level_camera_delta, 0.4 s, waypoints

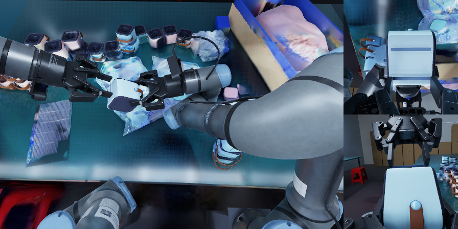R -135 464 305, -98 4 -21, -20 4 98, 71. L -185 410 296, 74 66 12, -17 1 99, 52. Camera 768, -1 89 45, 100 1 0

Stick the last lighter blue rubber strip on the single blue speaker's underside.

R500500500500500500483 L503503500500500500501
